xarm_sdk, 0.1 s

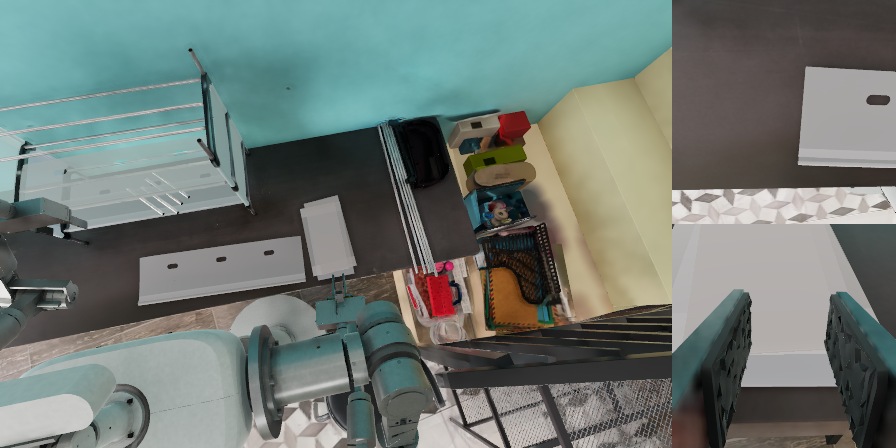R 205 -352 65, 91 -11 -41, -8 -99 8, 28. L 483 418 310, 3 -3 -100, 0 -100 3, 94. Camera 70 -319 1260, 27 -5 -96, -20 -98 0
right.set_servo_cartesian([205.1, -351.6, 65.0, 168.3, -65.6, 5.9])
right.set_gripper_position(252)
left.set_servo_cartesian([482.7, 418.1, 310.2, 178.3, -1.8, 0.0])
left.set_gripper_position(850)

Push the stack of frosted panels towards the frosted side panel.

right.set_servo_cartesian([205.0, -351.3, 65.0, 168.4, -65.5, 5.9])
right.set_gripper_position(251)
left.set_servo_cartesian([482.7, 418.1, 310.2, 178.3, -1.7, 0.0])
